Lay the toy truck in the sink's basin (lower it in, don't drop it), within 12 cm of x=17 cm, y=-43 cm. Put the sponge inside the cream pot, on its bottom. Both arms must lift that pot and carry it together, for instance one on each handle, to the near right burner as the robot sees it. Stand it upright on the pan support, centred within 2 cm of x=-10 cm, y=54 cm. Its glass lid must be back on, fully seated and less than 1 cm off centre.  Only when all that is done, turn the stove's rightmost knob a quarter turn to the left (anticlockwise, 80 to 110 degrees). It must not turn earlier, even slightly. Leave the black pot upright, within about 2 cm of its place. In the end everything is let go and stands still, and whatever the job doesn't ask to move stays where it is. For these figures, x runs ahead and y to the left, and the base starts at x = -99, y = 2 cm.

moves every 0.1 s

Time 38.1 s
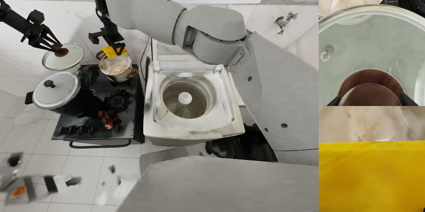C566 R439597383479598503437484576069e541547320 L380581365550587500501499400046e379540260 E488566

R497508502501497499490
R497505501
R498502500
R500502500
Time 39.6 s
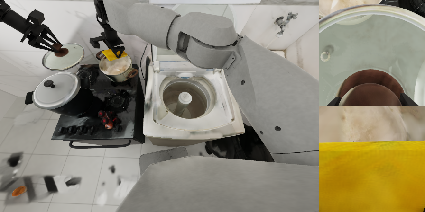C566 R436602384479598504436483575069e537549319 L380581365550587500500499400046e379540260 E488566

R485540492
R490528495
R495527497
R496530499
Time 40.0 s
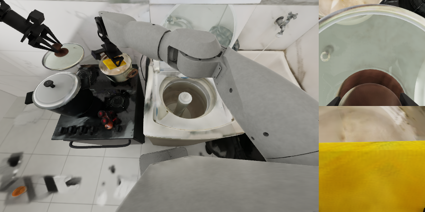C566 R431617381479598503435484574069e530557315 L380581365550587500500499400046e379540260 E488566

R498523501e493517493
R501527499e494520492
R500531497
R501531499
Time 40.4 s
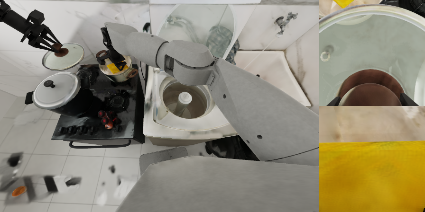C566 R432628382480598504436484575069e528563312 L380581365550587500500499400046e379540260 E488566

R500526498
R498513497500500500514
R499503498500500500512
R500497501500500500509
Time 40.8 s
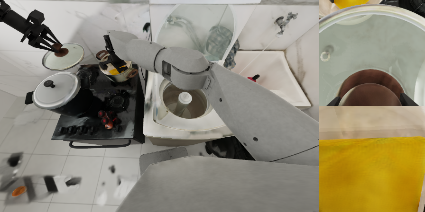C566 R432634381480598503436484575079e526567311 L380581365550587500500499400046e379540260 E488566

R500496502
R500497501
R500497501
R500482501
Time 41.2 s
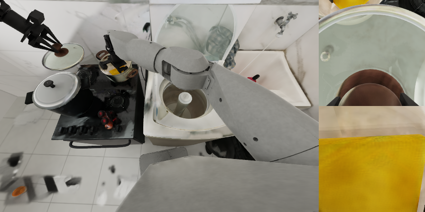C566 R432634381480598503436484575079e526566310 L380581365550587500500499400046e379540260 E488566

R501467501
R499467501
R500465504
R503465503
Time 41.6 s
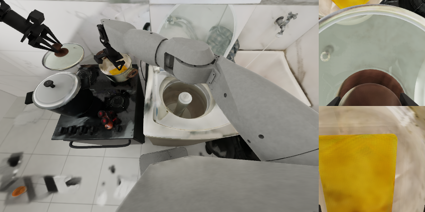C566 R431621381480598504435484574079e528560313 L380581365550587500500499400046e379540260 E488566

R503464501
R501461497501498500500
R500460492501495500500
R501464489501495500500
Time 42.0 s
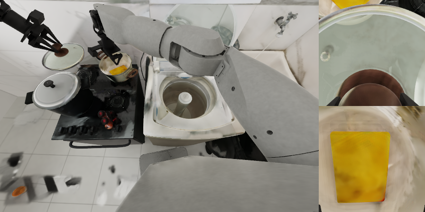C566 R431608379481598504432484571079e532554316 L380581365550587500500499400046e379540260 E488566

R503475480502490499500
R505484470503486498500
R506491474502487498500
R506494474502487498500e517500506
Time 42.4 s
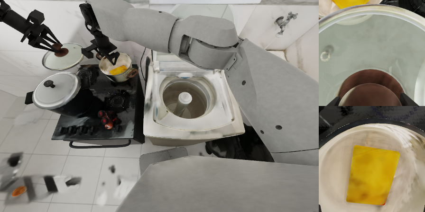C566 R431601368481598503421483559079e539550319 L380581365550587500500499400046e379540260 E488566

R507494471503486497500e517499506
R505495473502488498500
R504494472503487498500
R505492470503485498500
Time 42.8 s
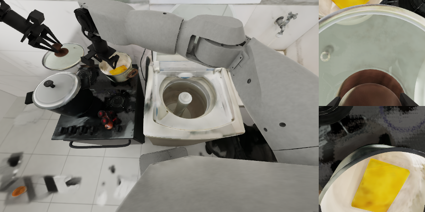C566 R432600359483598504413483545079e544550321 L380581365550587500500499400046e379540260 E488566

R505492473502487498500
R505492475503488498500 L511500503
R506492471504485497500 L522501507
R505493473502487498500 L521501507
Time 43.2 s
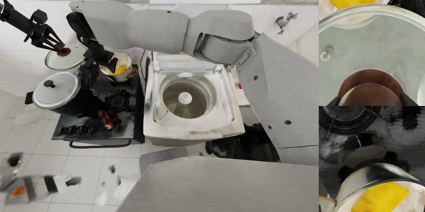C566 R433596345486599504404485524079e548547322 L384581366550587500501500400046e379540260 E488566

R502494472502488498500 L526502508
R502496469503486498500e503488502 L532502510
R502496470503486498500e502487501 L530502509
R501495470503487498500 L532503510
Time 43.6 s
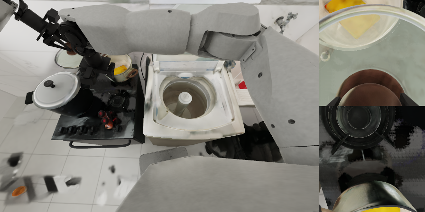C566 R434596334488599506401488506079e549544323 L395581370550587500501500400046e380540262 E488566

R499497467503486498500 L534503511
R499498468503487498500 L530504509
R499501468502487498495 L531504509
R498503465503486497495 L532504510
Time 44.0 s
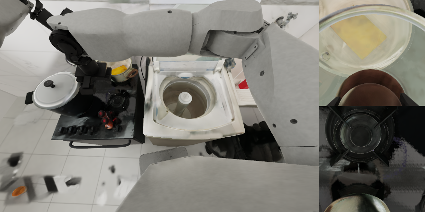C566 R433595323489599507401490489077e548542323 L406582373550587500501500400046e382541265 E488566

R497503465503487498500 L531503510
R496503462503486498500 L533503510
R496503463502486498500 L534503510
R496504465503486497500 L532504510
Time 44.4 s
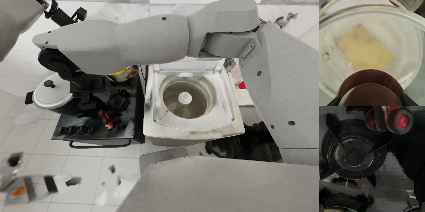C566 R432596309490599509405493470075e544541322 L418583377550587500501500400046e385541268 E488566

R496504463503486498493 L530506509e510507511
R496504461503486498493 L529508509
R496504463502486498500 L526511507
R497502479502492498500 L516509503
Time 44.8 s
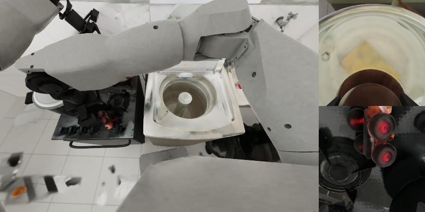C566 R429598295491599510412497453068e539540320 L428586379550587500501499400046e389543272 E488566

R498502482501493498500 L511509502
R499501482502493499500 L508509502
R499502482502493499500 L508510502
R499502484501494499500 L507510501
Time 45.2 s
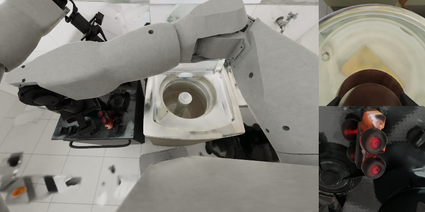C566 R429599289491599511416499446068e536540319 L431589380550587500501499400046e389544273 E488566

R498501487501495499500 L507508502
R499500493501497499500 L507507501
R500500497 L505507501
L504508501
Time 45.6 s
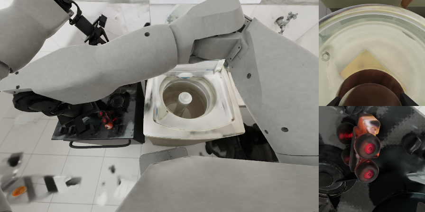C566 R428599286491599512418500443068e534540318 L433591381550587500501499400046e390545273 E488566

L504509501
L505509501
L504507501
L502504500
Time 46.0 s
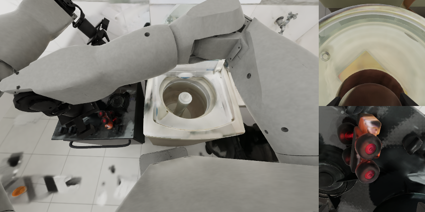C566 R428599286492599512418500443068e534540318 L434594381550587500501499400046e391546274 E488566

L502502500
hold
hold
hold
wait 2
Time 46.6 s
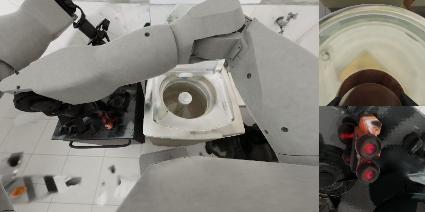C566 R428599286492599512418500443068e534540318 L434594381549587500501499400046e390547274 E488566

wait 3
R500509502498501499500 L500504500502500500490
R500518503497501498500 L499508500505500500490
R500527504496502498500 L499513498505500500490
R500531501495502498500 L495516495504500500490
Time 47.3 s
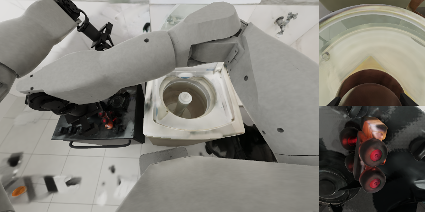C566 R429606288495599509417501445068e535544318 L436598381549587504500505400046e389548272 E488566

R499530500495501498500e499532497 L494514497
R498529501495501497500e498535496 L495512498
R499532500495502497500 L498508499
R498530500495502498500 L498506500e500508498
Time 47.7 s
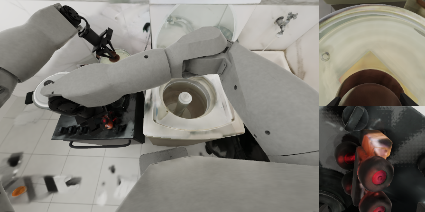C566 R429617289498600504416501446068e534554317 L435602380549587506501506400046e388550271 E488566

R499525501497501498500 L498503497e498507497
R498522501e500528494 L499502495
R498520498498500500500e501530493 L499502493
R500521494497501500500 L496499494
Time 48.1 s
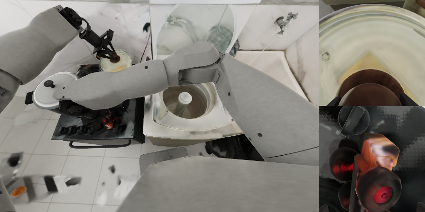C566 R429627290500600502416501446068e534563315 L435603379549587506501507400046e388552270 E488566

R500517496 L497500496497500500490
R499512499 L498501499495500500490
R499512500e502520494 L498503501494500500490
R499513499e502524493 L501502502494500500490
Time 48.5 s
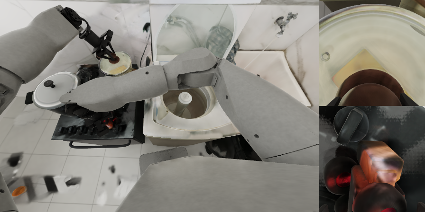C566 R428632290500600502415501447068e534568314 L434604379549587502501501400046e389552271 E488566

R500516496 L500501502497500500490
R500515497
R499507499499500500491 L499497500500500499539
R499502499499500500491e500507497 L499497500499500499540
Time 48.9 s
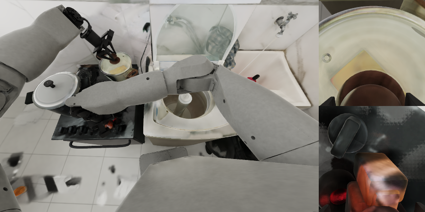C566 R429637289501600501415501447062e534573312 L435604380550587500501500400065e391552273 E488566

R499500499499500500482e501506498 L498498499500500500530
R499500498499500500482 L498503498499500501509
R499500499500500500482 L499504498
R500500500500500500482 L499503499
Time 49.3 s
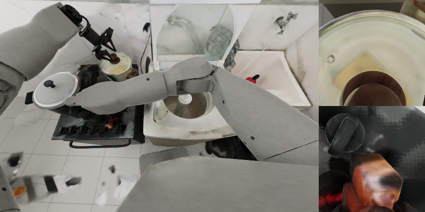C566 R428636289500600501416501446045e534574312 L435603380550587500501500400084e391552273 E488566

R500499500500500500491 L498502499
R500499500500500500491
R500488499500500500491 L497495499
R500476499 L494490499
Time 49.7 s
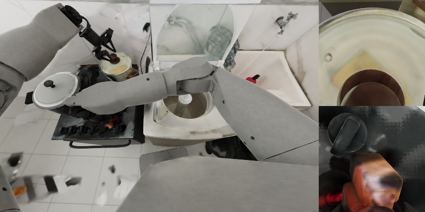C566 R429635289501600501416502446045e534573312 L435603380550587499500499400084e391552273 E488566

R499462500 L488479501
R497451501 L483470503
R503446503 L479462504
R510445503 L478460503
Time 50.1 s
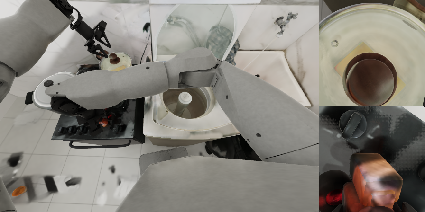C566 R429620288501600501416501446045e534567314 L430596380549587498500498400084e390549273 E488566

R512459504e511454515 L486474502
R510475506e510455513 L494488502
R508484506e508462510 L499498500
R507485505
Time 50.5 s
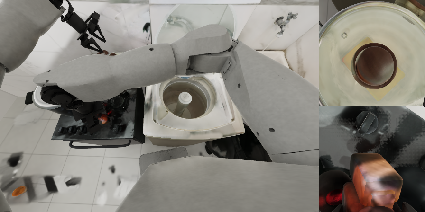C566 R433609290501600502416502446045e537553318 L426589381549587500501500400084e390546273 E488566

R505488503
R505491501e505482504
R504491500e504479504
R503487502 Le499493499
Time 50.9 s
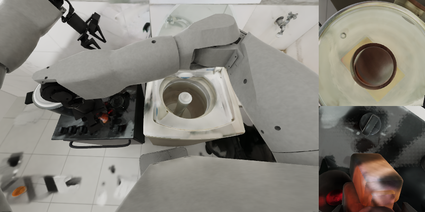C566 R435606290501600501416501446045e539548320 L426589380549587499501499400084e390546273 E488566

R503489502 Le499493499
R502494501 L499497501
R501497501 L500494502
R500497500
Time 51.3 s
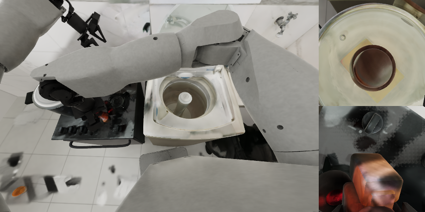C566 R436605290501600501416501446045e540547320 L426588380550587500500499400084e389545273 E488566

R500497500
R500497500
R500497500
R500498500
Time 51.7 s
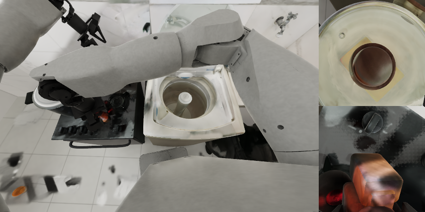C566 R436605290500600501416501446045e540546320 L426589380549587500501499400084e389544273 E488566

hold
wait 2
R514498504499506500490 L497500503502502502500
R528497507498511500490 L494500505503505505500
R532497510499511500490 L494500506503505506500
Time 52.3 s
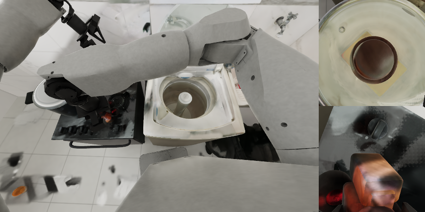C566 R442604291500600500411500454045e546546322 L424590381546589500497502400084e390544273 E488566

R534497513499511500490e535491510 L495499507503506506500
R535497511499512500490e537489509 L496499508503507507500
R537495511499513500490 L495500508503507508500
R526497508499509500490 L497499506502505505500
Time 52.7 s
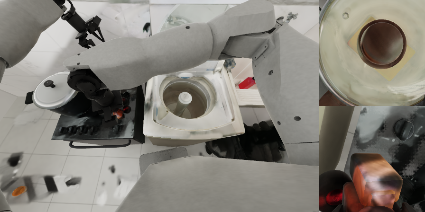C566 R455602294500600498405500469045e559543325 L422590384539592501489506401084e392543275 E488566

R527498509498509500490 L496498506502505505500
R531499510498511500490 L494500507503506506500
R537498508498513500490 L493501508503507507500
R526498509499510500490 L497499506502505505500
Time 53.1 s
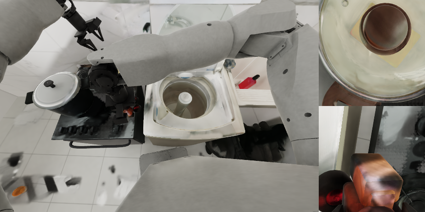C566 R467602297500600496401500483045e572543325 L419591386532595501481508402084e393542277 E488566

R526498510499509500490 L496500506502505505500
R530497509499511500490 L494500507503506506500e505504505
R537496508498512500490 L493501509504507507500e506504506
R528497510499509500490 L497502506502505505500
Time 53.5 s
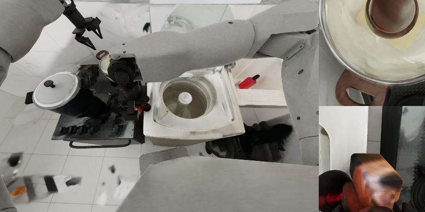C566 R479601300500600494400500497045e585543325 L416590389525597504473511404084e395542278 E488566

R528498512499509500490 L496506504501504505505
R531497510499511500490 L495505507502505506505
R536497509498512500490 L493504509503506507500
R528498510499509501490 L495503507502505505500
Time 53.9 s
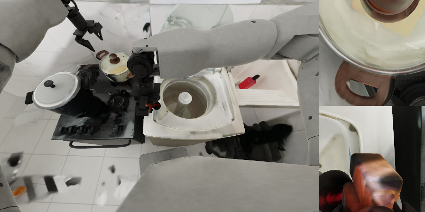C566 R490600303500600493401500511045e598543322 L413594391517598505466511407088e396542280 E488566

R527498511499509501490 L497501507502505504500
R531498511499510501490 L494502508503505505500
R536497510499511500490 L492503509503506506500e505506504
R528499510499509500490 L495503506502504505500e504508503
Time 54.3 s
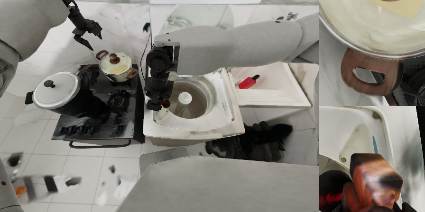C566 R500600306498600492402500522045e610543319 L411594394512599508459513410088e398542281 E488566

R528498510499509500490 L497505506502504504500
R531498510499510500490 L494510505501505505500
R536498510499511501490 L493509508502506506500
R528498511499508501490 L495505507502504504500
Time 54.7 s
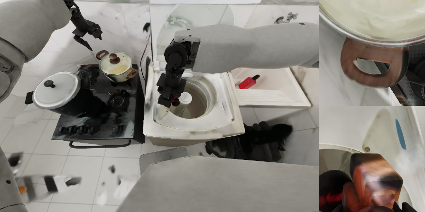C566 R514599310497600491407500536045e624543312 L408596396506599511452513413088e399544282 E488566

R528498511499508501490 L496504506502504504500
R530498511499509500490 L495506507502505505500
R535498511499510500490 L493508508502505506500e506509505
R528499511500508500490 L495505507501503504500e506509504
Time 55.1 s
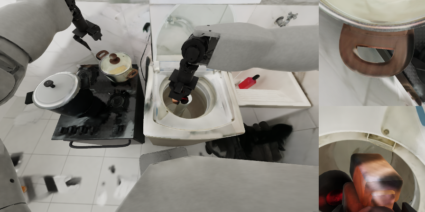C566 R524599313495599490411500545045e634544306 L405598399500599514447512416088e400545283 E488566

R528499511500508501490 L497508506501503503500
R532499511499508501490 L495509506501505504500
R536498512499509501490 L494508507502505505500
R529499511499508500490 L496505505502503504500
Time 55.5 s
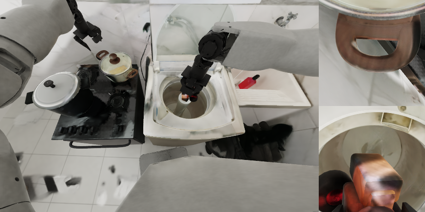C566 R537598317493599490417500556045e646544296 L402601402496598517442512420088e402547284 E488566

R527499511500508500490e521505479 L499502502
R530499511499508500490 Le503506501
R536501512499509501490 Le503506502
R531503509498507500490 L501502499
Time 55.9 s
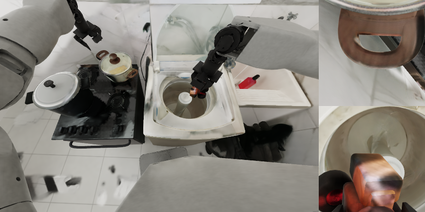C566 R548597321491599491423499564045e654545288 L402601402495598518441512420088e402548284 E488566

R529502510499507500490 L500502499
R531501512499507500490 L501498501
R536501513499508501490 L502497501
R530501511499507500490 L501498501
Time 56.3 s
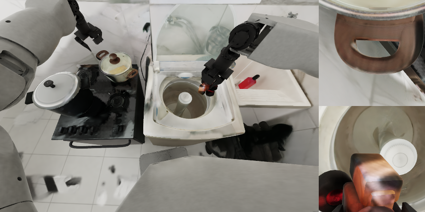C566 R560597325490599491430499571045e661545279 L403602402495598518441512420088e402549284 E488566

R529502510499507500490
R531502511499507500490
R535502513499509501490
R529502511499507500490
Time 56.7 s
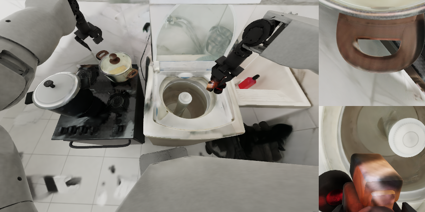C566 R572597329489599491437500578045e666545271 L403601402495598518441512420088e402549284 E488566

R529502510499507500490
R531502512499507500490
R535502513499508501490
R529502511499506500490
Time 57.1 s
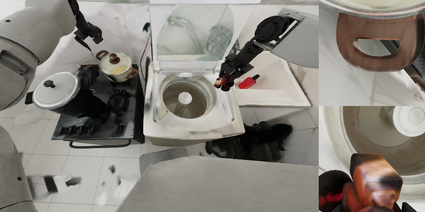C566 R583597334487599492445500583045e669545264 L403601402495598518441512420088e402549284 E488566

R529503510499506500490
R531503512499506500490
R535503514500507500490
R528503511500506500490
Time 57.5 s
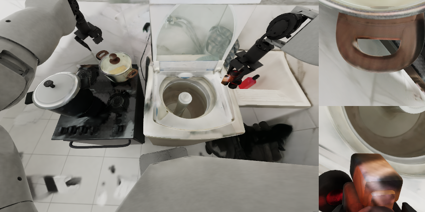C566 R593597338487599492450500587045e671544260 L403602402495598518441512420088e402549284 E488566

R529504510499506500490
R531504513499506500490
R535504516499507500490
R526504510499505500490
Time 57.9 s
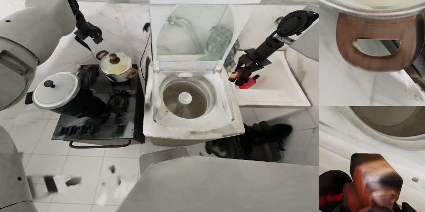C566 R606598343486599494459500591045e673545256 L403602402495598518441512420088e402549284 E488566

R527505510499505500490
R531506512499505500490
R536506515499506500490
R527505511500505500490
